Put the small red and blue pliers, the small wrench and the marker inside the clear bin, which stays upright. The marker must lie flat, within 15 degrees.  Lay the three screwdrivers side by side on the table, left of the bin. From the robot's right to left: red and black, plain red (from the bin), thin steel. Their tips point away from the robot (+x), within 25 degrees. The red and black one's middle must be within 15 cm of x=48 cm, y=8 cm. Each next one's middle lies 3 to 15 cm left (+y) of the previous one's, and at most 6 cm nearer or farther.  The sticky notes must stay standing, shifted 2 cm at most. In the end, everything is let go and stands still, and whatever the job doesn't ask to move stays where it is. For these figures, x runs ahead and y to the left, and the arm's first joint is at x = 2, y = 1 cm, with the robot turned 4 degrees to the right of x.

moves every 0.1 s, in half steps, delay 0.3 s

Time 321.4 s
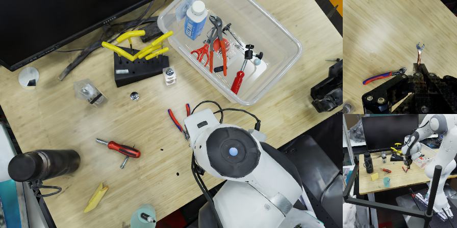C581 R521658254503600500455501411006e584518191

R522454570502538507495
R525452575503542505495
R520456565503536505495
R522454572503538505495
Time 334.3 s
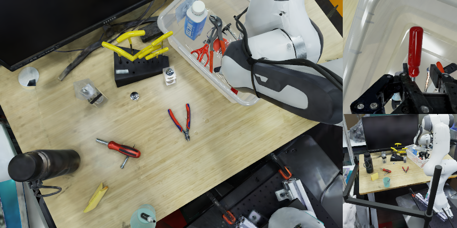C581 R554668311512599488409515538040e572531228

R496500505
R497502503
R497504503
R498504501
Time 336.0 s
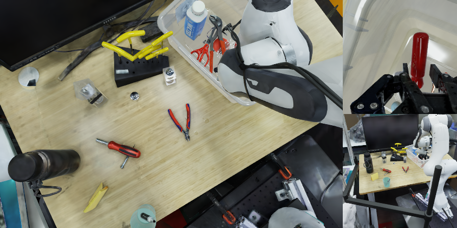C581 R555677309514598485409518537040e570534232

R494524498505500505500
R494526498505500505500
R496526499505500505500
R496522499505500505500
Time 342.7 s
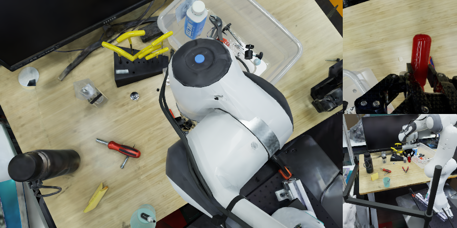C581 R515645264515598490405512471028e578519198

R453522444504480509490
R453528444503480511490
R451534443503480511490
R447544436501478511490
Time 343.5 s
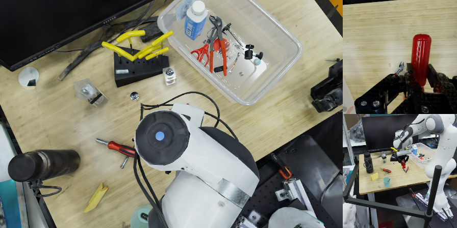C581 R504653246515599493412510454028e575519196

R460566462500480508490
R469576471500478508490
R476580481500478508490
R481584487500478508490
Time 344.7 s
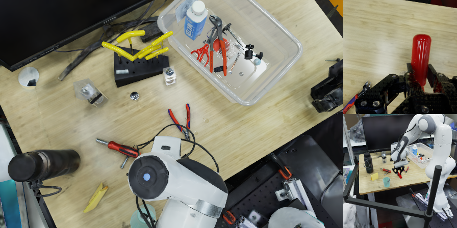C581 R499676234514599492421506439028e562525205

R492526508505492505490
R492528508507494506490
R494528509507494506490
R494524509507494506490
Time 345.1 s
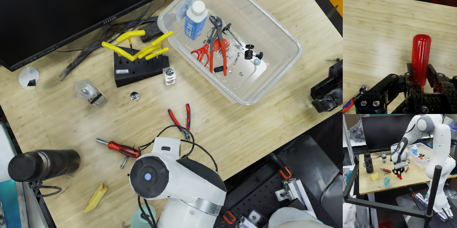C581 R499679233514599492422506438028e560526207

R494518509505496504490
R494514509505496504490
R491510510507496504490
R491510510507496504514
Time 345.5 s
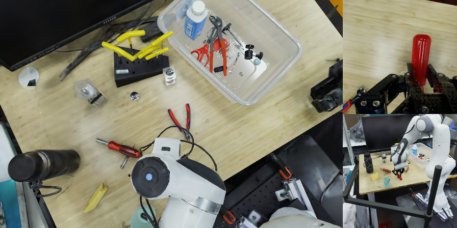C581 R499681233514599492423506437028e559526208

R492510506505498504512
R495508503503500503512
R498506499
R502502501
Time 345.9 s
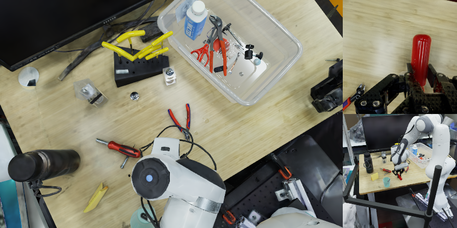C581 R498682235512599495423506436038e558527208

hold
hold
hold
hold
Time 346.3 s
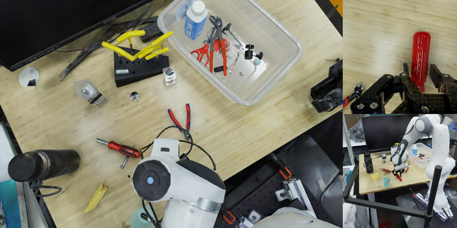C581 R498682235512599496423506436040e558527208

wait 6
R498474501
R495452503
R477422510499488502500
R462400517497478503500
R440408523496468505508
R424426527495464505508
R427452526493464504505
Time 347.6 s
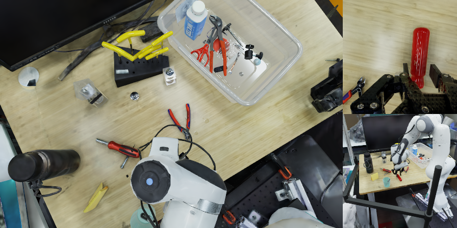C581 R495676237510599498425506434040e560525206

R420474526491464504500
R415488531491462504500
R415498529491464502500
R411504532491462502500
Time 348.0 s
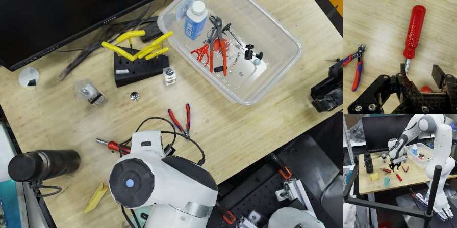C581 R485666242506600501437505423048e562524204

R411506532492462500500
R416506533494464500500
R435506526494470498500
R444506522494474498500
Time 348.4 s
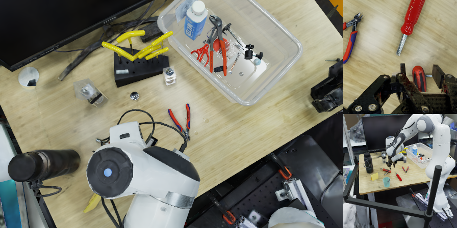C581 R472664247501600502452502413048e558527208

R454506518495476496500
R458504516495478496500
R463504513495482496500
R468506510495484496500
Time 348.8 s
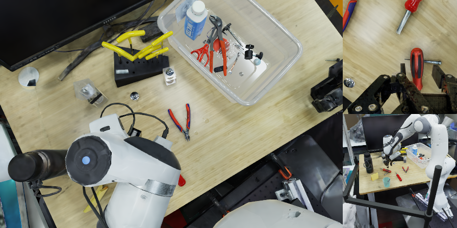C581 R464664250500600502461502408048e554530211

R473506509495484496500
R473506507495484496500
R475506508495486496500
R475506508495486496500
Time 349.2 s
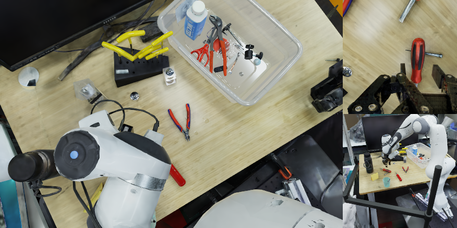C581 R461664252499600502465502406048e552531212

R482506505495488496500
R487506503495490496500
R492506500495492496500
R494506498495492496500
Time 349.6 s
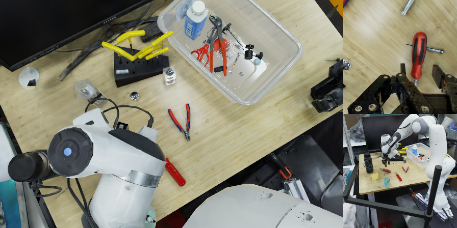C581 R458663253498600503469502405048e551533213

R494506498495492496500
R494506498495494496500
R496506499495494496500
R496504499497496497500
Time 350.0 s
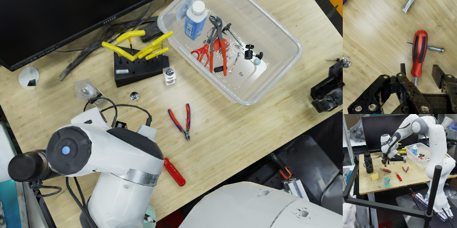C581 R458664253499600502470501405048e550533214

R496504499
hold
hold
hold
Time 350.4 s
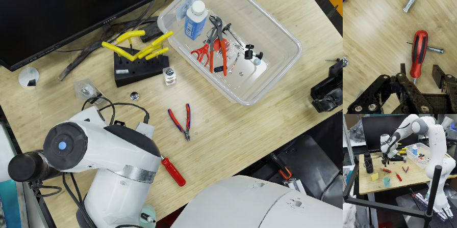C581 R457664253500600500472500404048e550534215

R502498499
R502498499
R502498499
R502498499
R502498499
R502498499
R507516489500506500500
R510534480500510500500
R508554479500510500500
R503564482499510502500
R496566491501510502500
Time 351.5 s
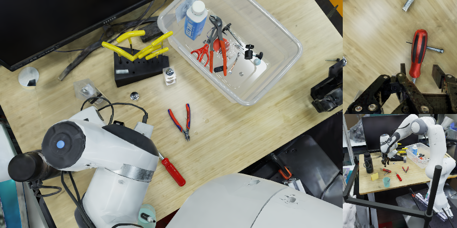C581 R458665253501600500472500404048e549535216

R494556498503508503500
R493548502505508504500
R492538506505506505500
R490532506505506505500
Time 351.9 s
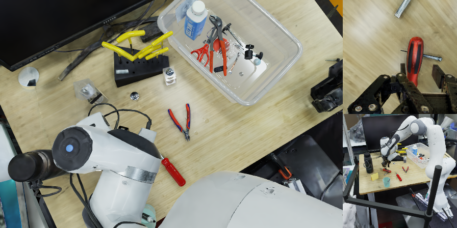C581 R459674250502600498469498405048e547537217

R492530506505506505500
R492526506505504504500
R492526506505504504500
R492526506507504504500
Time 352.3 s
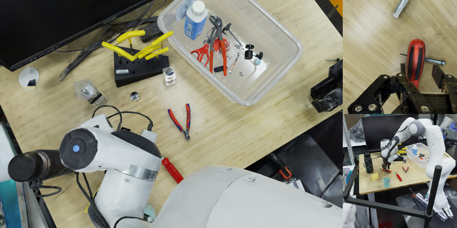C581 R459677249502600497469498405048e545539219

R490526508507506506500
R490522508505506505500
R492518506505504504500
R492512506505504504500
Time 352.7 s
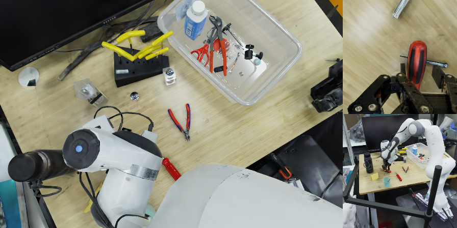C581 R459680249502600498469499405048e544540219

R492510508505504504500
R492508508505504504500
R492508508505504504500
R492508506503504503500
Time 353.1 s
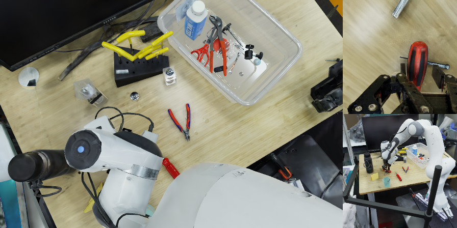C581 R459681249502600498469498405048e543540219

R495508503
R498504501
hold
hold
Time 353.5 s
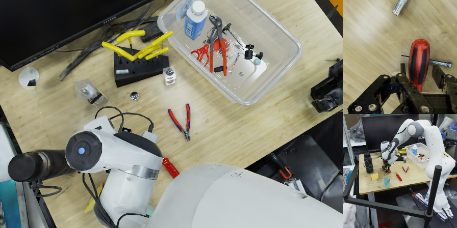C581 R458682250501600500467500405048e543541219

hold
hold
R500498500500500500460
R500498500500500500460
R500498500500500500460
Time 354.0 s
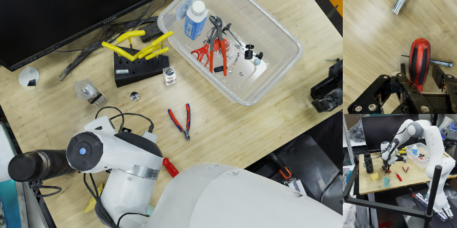C581 R458682250500600500467500406048e543541219

R500498500500500500466
R500498500500500500470
R500498500500500500470
R500498500500500500470
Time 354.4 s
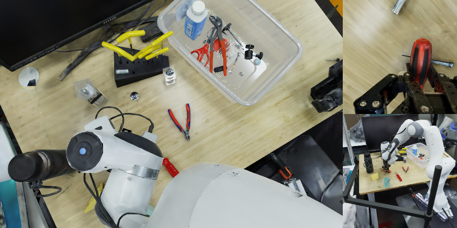C581 R458682250500600500467500406030e543541219

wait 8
R500472500
R500444500
R526410495500508500490
R558384487499516498490
R587392476497522497490
R610408468497524497490
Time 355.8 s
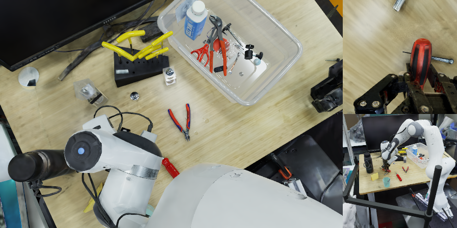C581 R457676252499600501466501406030e546538217

R622430463497526497490
R604454462495520496490
R601460463494520498490
R601462465494520498490
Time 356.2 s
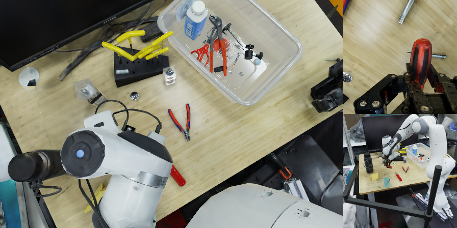C581 R466665251499600503457502410030e553531212

R608460467496524499490
R591464471496520499490
R595468470498520499490
R600474469498520499490
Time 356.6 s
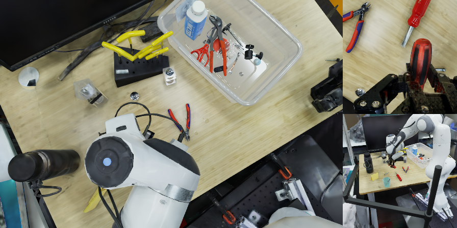C581 R479660249501600502448502415030e563524204

R610480468500524500490
R592484473499520502490
R587504478499520504490
R582526481499522504490
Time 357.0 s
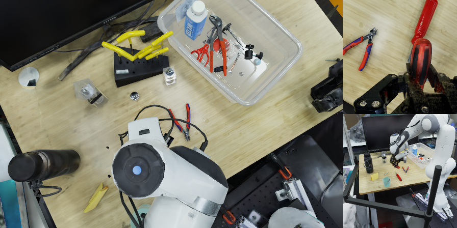C581 R490658246502600502441503419030e570521199

R584546481499524504490
R566540487499520504490
R548552490498520506490
R531558494498520506490
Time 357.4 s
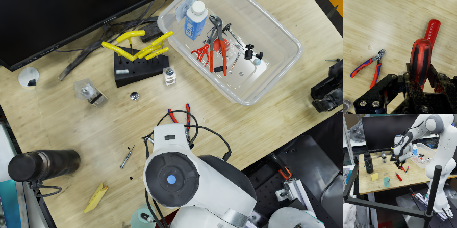C581 R501661244503600502434503425030e575519195

R522568496498520506490
R518568496497518503490
R510564501497514503490
R507554504498510501490
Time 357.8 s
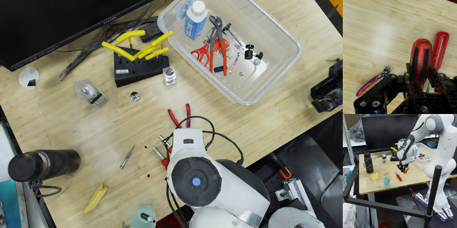C581 R508669242501600502427502431030e573520197

R504546507498506501490
R504538507
R502532509
R502522509
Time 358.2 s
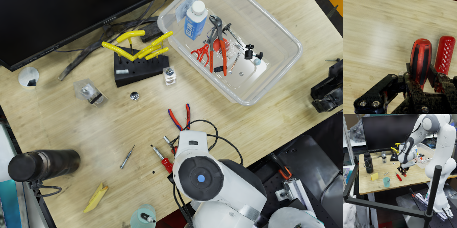C581 R509677241501600500424501435030e569522202

R499520510
R499520510
R499522510
R499522510
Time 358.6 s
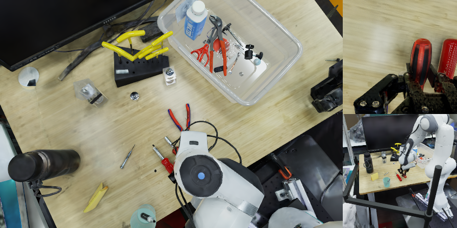C581 R509679241501600500424500435030e567523204

R498518508
R498512508
R498508508
R498506508
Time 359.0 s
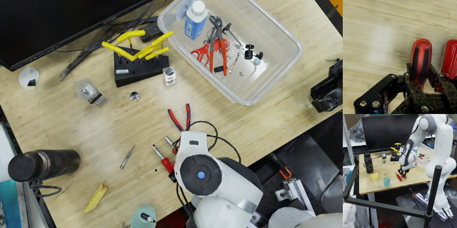C581 R509682241501600500424500435030e565524206

R498504508501502502514
R498504508502502501514
R501504504500502500514
R501504502500502500507
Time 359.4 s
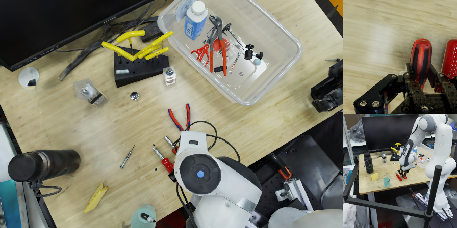C581 R509682241500600500424500435030e565524207

hold
hold
hold
hold
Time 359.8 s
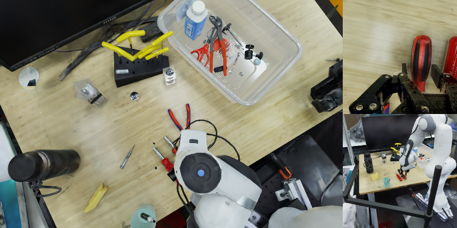C581 R509682242500600501423500436044e564524207

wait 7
R501474498501500498500
R501448498503500497500
R490426497503510497500
R483408495503522497500
R461418490501536498500
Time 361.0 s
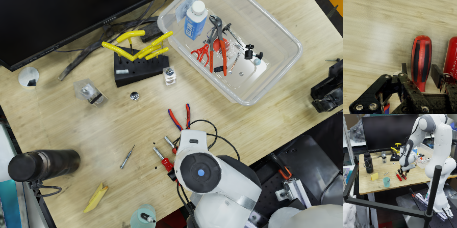C581 R508682243500600501423500436044e565524206

R445434483498544499500
R433456480496550499484
R427474478494552498484
R422486481492554498487
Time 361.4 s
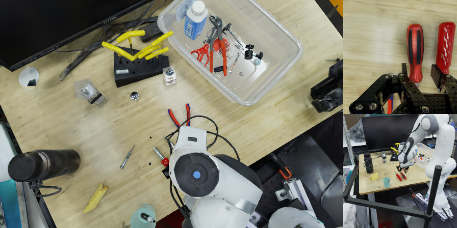C581 R504672245499600503415501448044e569522202

R420498482493554496500
R417506484493554496500
R415510485493552496500
R416512488493552494500
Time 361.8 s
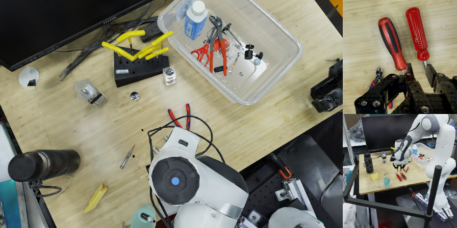C581 R493668244498600503404499473028e567522202

R418512490493552494500
R419512493496552493500
R419512495496552493500
R443510497498536493500
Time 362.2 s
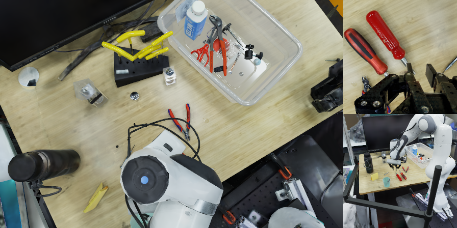C581 R479669242497600501400497504028e560525205

R447510496498532493500
R455508498498530493500
R455506496498530491500
R468504495498522491500
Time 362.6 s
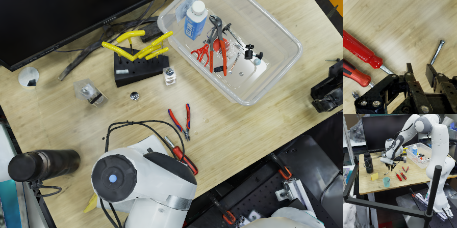C581 R470670242497600501403497523028e555528208

R472504495498518491500
R477504494498516493500
R479504494498514493500
R479504492498514493500
